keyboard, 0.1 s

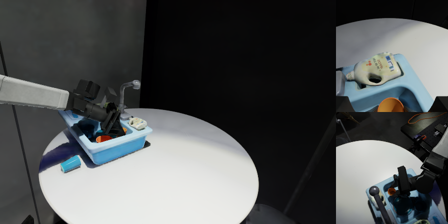R -150 344 597, 81 43 40, 43 2 -90, 37. Camera 431, 5 36 93, 99 -13 0

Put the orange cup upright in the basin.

> a1 f3 w1 x37
